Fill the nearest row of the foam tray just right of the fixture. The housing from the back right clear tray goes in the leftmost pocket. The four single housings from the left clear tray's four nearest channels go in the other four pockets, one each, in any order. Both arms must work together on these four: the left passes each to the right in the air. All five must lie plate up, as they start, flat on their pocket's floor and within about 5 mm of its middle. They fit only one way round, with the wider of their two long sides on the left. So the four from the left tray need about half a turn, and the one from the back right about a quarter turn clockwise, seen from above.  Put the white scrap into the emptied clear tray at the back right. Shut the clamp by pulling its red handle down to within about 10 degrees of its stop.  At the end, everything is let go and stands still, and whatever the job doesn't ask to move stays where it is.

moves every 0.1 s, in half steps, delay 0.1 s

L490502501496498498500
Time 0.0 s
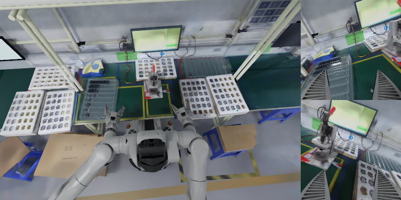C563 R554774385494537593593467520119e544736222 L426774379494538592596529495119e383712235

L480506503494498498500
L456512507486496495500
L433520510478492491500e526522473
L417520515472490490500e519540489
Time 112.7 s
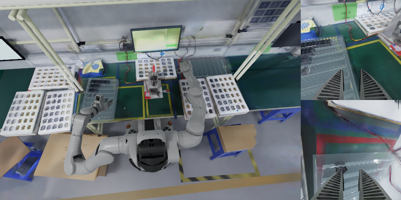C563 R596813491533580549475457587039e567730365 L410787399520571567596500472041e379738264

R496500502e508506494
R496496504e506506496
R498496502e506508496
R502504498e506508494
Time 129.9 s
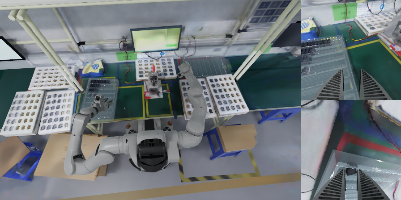C563 R598817485537582544453476585030e570730365 L410787399520571567596500472041e379738264

R502502498
R502504498
R502506498
R502506498
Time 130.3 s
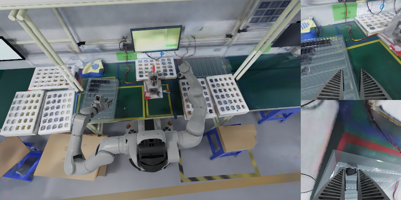C563 R598818485537582544453476585030e570730365 L410787399520571567596500472041e379738264

R500500500
hold
R500500498
R500498498
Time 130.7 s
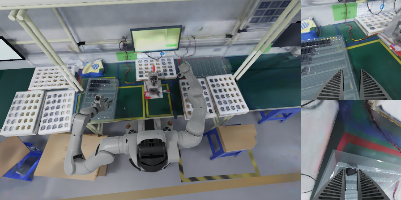C563 R598817485537582544453476585030e570730365 L410787399520571567596500472041e379738264

hold
hold
hold
hold
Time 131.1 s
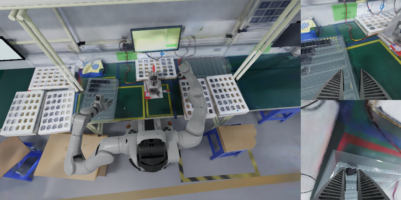C563 R597817485537582544453476585030e570730365 L410787399520571567596500472041e379738264

hold
R504502500
R506502500
R504502502
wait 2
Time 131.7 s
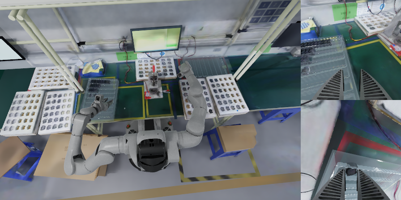C563 R598818485537582544453476585030e569730365 L410787399520571567596500472041e379738264

hold
hold
R500502502
R498504502
R498506502
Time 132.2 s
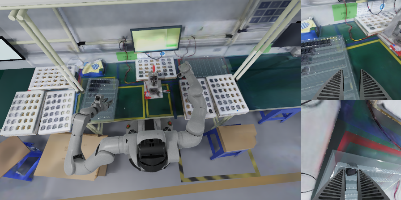C563 R598818485537582544453476585030e569730365 L410787399520571567596500472041e379738264

R498506502
R498506502
R498506502
R496506500
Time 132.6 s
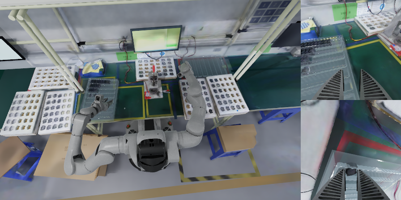C563 R599818485538582544453476585030e568730365 L410787399520571567596500472041e379738264

R496506500
R496506500
R496506500
R496506500
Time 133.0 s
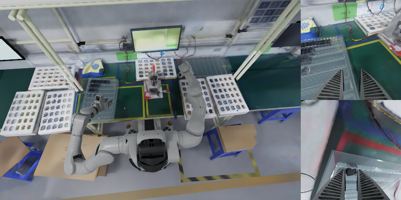C563 R599818485538582544453476585030e567730365 L410787399520571567596500472041e379738264

R498504500
R498504500
R496504500
R496504498500498500490
R498504498500500500490
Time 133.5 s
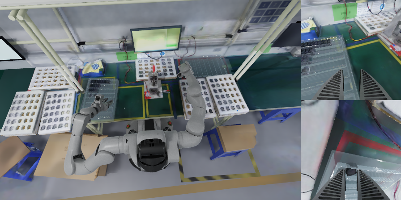C563 R598818486537581544453475585027e567730365 L410787399520571567596500472041e379738264

R500506498500500500493
R500506498500500500493
R500504498500500500494
R500500500500500500504
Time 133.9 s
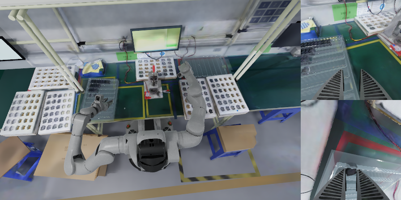C563 R598818485537581544453475585026e568730365 L410787399520571567596500472041e379738264

hold
R500498500
R500496500
R498496500
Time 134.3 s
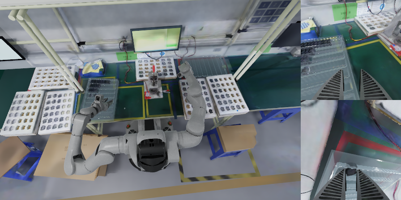C563 R598818485537581544453475585026e568730365 L410787399520571567596500472041e379738264

R500494500
R500494500
R500494500
R502496500
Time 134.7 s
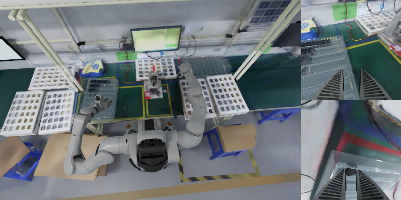C563 R598818485537582544453476585026e569730365 L410787399520571567596500472041e379738264

R502496502
R502496502
R500496502
R500496502
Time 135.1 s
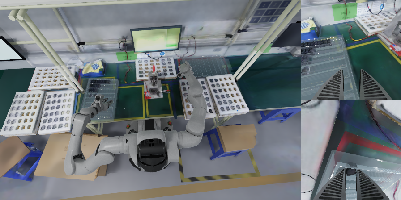C563 R598818485537582544453476585026e569730365 L410787399520571567596500472041e379738264

R502496502
R502496502
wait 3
R500498500
R500496500
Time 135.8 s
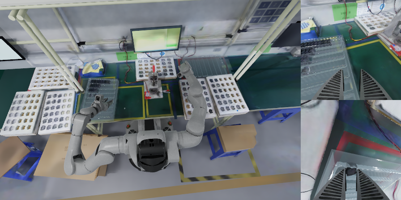C563 R598817485537582544453476585026e570730365 L410787399520571567596500472041e379738264

R502488502
R504484502
R502476502
R502470502
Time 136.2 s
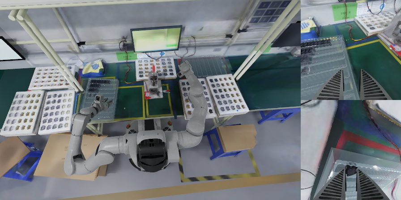C563 R598815485537582544453476585026e572728365 L410787399520571567596500472041e379738264

R502468502
R502470500
R502478500
R502484502
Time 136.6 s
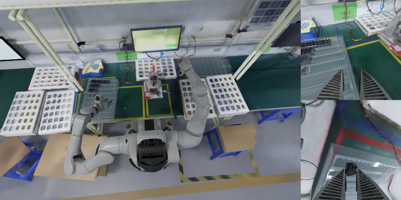C563 R598809485537582544453476585026e575726365 L410787399520571567596500472041e379738264

R502492502
R502496500
hold
hold
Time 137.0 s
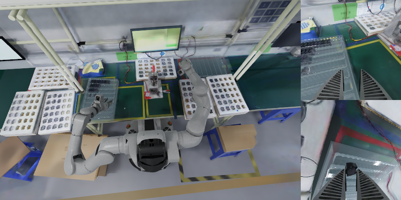C563 R598808485537582544453476585026e576725365 L410787399520571567596500472041e379738264

hold
hold
R500494500
R498490498
R491482483500504508500
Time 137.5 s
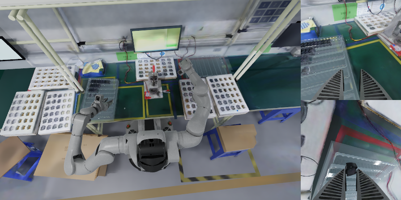C563 R598807485537582544453476585026e578725364 L410787399520571567596500472041e379738264

R484476467497508514500
R475474443495512522500
R466474426492514530500
R465476414492518532500
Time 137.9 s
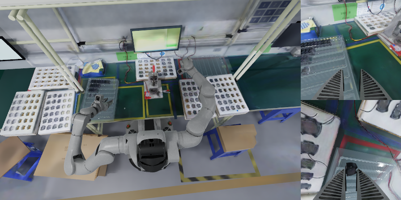C563 R591801475527588539463472589026e588722360 L410787399520571567596500472041e379738264

R465480408490520529500
R458496401487518523500
R452504401487518515500e539480476
R442514399484518505500e519480491
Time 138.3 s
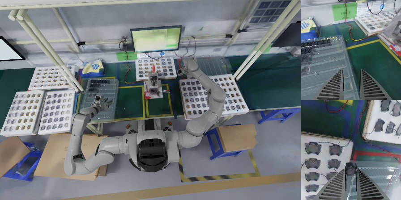C563 R580800453517595527482476595026e598718355 L410787399520571567596500472041e379738264

R439504406484518499500
R429510408484516497500
R427506412486516495500
R425498418486516495500
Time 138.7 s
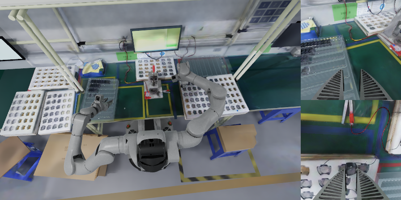C563 R570803435522597514493487599026e597713357 L410787399520571567596500472041e379738264

R425504416484514495500
R432512424488512495500
R440522426490510497500
R454540435492506498500
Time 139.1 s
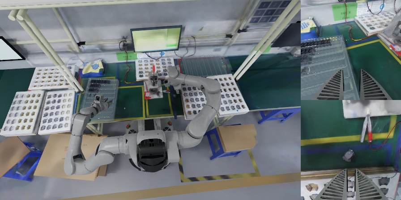C563 R555806419526597503503496600018e591708362 L410787399520571567596500472041e379738264

R500500500500500500500
R500500500500500500500
R498504494
R493508488
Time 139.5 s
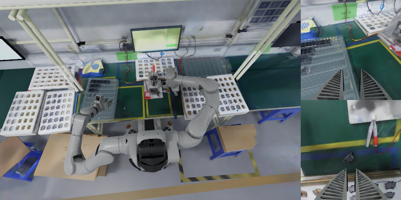C563 R555806418526597503504496600018e590708363 L410787399520571567596500472041e379738264

R496506494
R498506494
R498506494
R498506494
R498504496
hold
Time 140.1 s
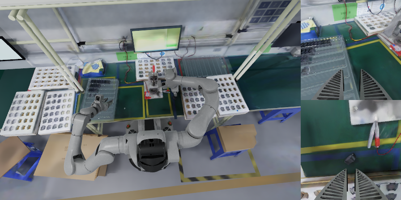C563 R554806418526597503504496600018e590709363 L410787399520571567596500472041e379738264

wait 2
R500502498502504504518
R500502500504506508518
R502500500507514516510
R502502498509522523500e546506469
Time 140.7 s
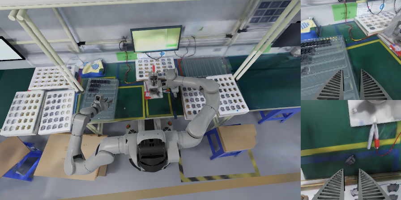C563 R553806418519598505508494599035e593711360 L410787399520571567596500472041e379738264

R506506494510530529500e557516453
R504498502516532533500
R510508493514534533500
R517520481510534533500
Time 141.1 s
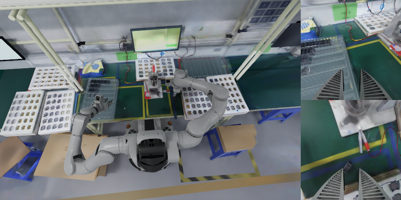C563 R551804420497599514531488594035e604716350 L410787399520571567596500472041e379738264

R517522481510534533500
R517526479510532533500
R513528475510532533500e554514403
R513528477508532533500e554492401
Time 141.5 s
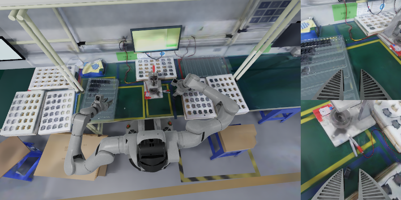C563 R550805419476593527555490583035e614723333 L410787399520571567596500472041e379738264

R515518489512532531500
R514514493512530531500
R514516493509524523500
R513538479503520516500
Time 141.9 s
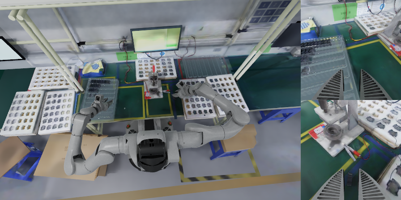C563 R551802422463582543572496569035e622721316 L410787399520571567596500472041e379738264

R508552466497512512500
R506552466494506506500e500522466
R506540472494502502500
R504510494
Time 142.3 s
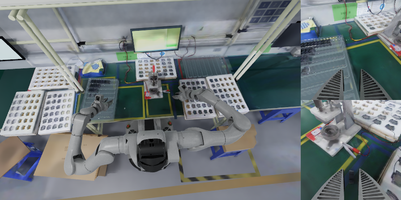C563 R551809417461581544576501566035e622723309 L410787399520571567596500472041e379738264

R504500504
R504498504
R504496504
R504496504
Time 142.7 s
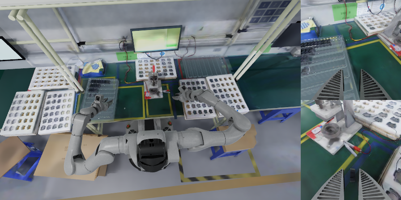C563 R551809417461581544576501566035e622723309 L410787399520571567596500472041e379738264

Re498508502
Re498508502
R498508494
R498504496
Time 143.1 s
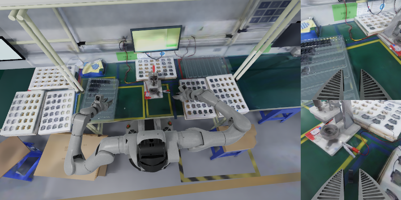C563 R552809417461581544576500565035e622723309 L410787399520571567596500472041e379738264

R500496502
R500496502
hold
hold
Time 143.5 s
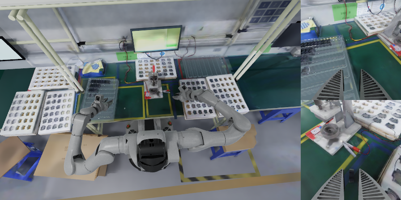C563 R552808418461581545576500565035e622725308 L410787399520571567596500472041e379738264

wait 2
Re490534497
Re480562493
R497516488e474574491
R498506496e474566495
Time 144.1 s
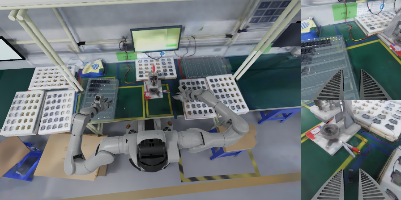C563 R551809417461581544575500566035e620730308 L410787399520571567596500472041e379738264

R502498502
R508496502
R512498505
R508500502
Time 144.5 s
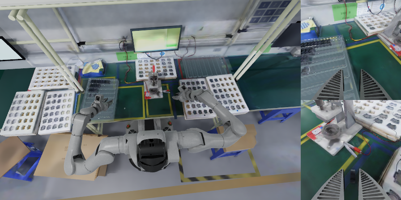C563 R551808418461581544575500566035e618735307 L410787399520571567596500472041e379738264

R504500500
R504498500
hold
hold
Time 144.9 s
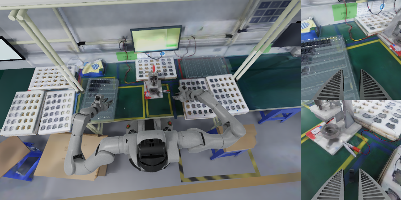C563 R552809417461581544576500565035e618737307 L410787399520571567596500472041e379738264

hold
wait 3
R500504502
R500506504
R500512506
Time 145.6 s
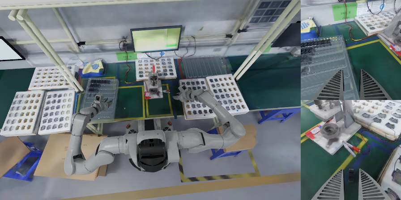C563 R552810417461581544576500566035e617739307 L410787399520571567596500472041e379738264

R501516512500502500500e484530507
R503516516e480534507
R499518514
R503514514
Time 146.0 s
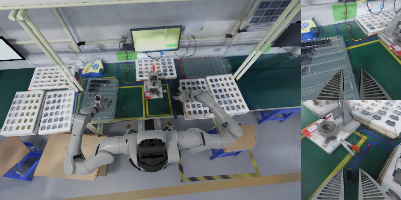C563 R553813419462581544576500565035e615742308 L410787399520571567596500472041e379738264

R505506516
R507498514
R509496513
R509496513e494508506
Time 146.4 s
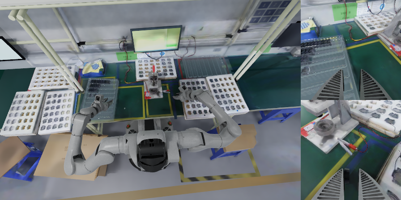C563 R554814421461581544576501565035e614743309 L410787399520571567596500472041e379738264

R509496513e494510508
R505494510
R508492508
R506490504
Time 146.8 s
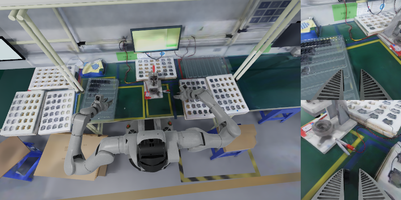C563 R555814423461581544576501565035e614743309 L410787399520571567596500472041e379738264

R506486502
R502490498
R498496494
R498498496
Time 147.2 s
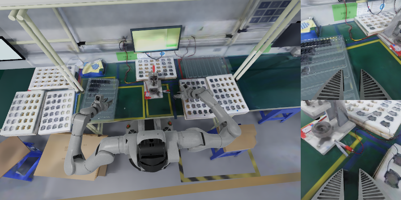C563 R556812423462581545576500565035e614743309 L410787399520571567596500472041e379738264

hold
hold
hold
hold
hold
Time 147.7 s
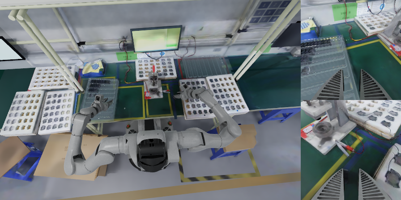C563 R555812423461581545576500565035e614742309 L410787399520571567596500472041e379738264

R502502500
R502502502
R502504504
R504506506
R505504510
R505502510
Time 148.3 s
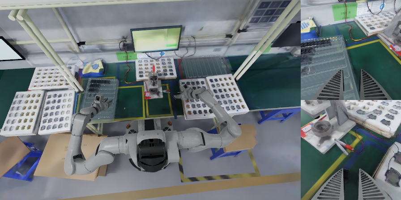C563 R556813423461581544576501565036e614743309 L410787399520571567596500472041e379738264

R507502510
R509502511e494510506
R510502507e492510506
R504502502
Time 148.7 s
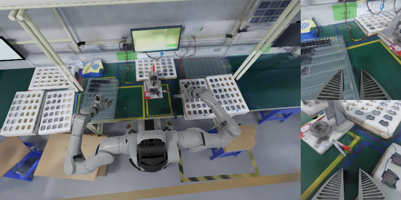C563 R558813425462581545576500565036e614743310 L410787399520571567596500472041e379738264

hold
hold
hold
hold
